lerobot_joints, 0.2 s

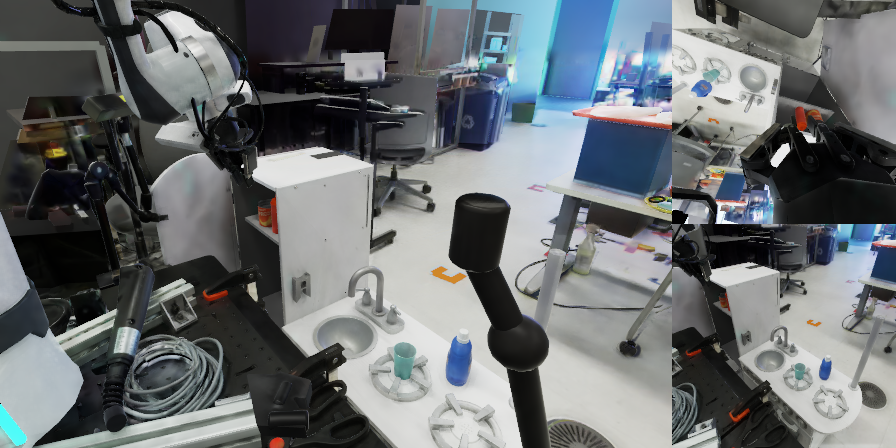R joints 4 14 30 -140 -61 165 69, 425 342 401, 36 11 -93, -37 93 -3, 25. Camera 126 -460 677, 51 75 -42, 83 -56 0
{"j1.pos": 4.4, "j2.pos": 13.5, "j3.pos": 30.3, "j4.pos": -139.7, "j5.pos": -61.5, "j6.pos": 164.9, "j7.pos": 68.7, "grip.pos": 29}

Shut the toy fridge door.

{"j1.pos": 0.9, "j2.pos": 5.6, "j3.pos": 35.9, "j4.pos": -143.9, "j5.pos": -45.2, "j6.pos": 160.8, "j7.pos": 54.7, "grip.pos": 29}
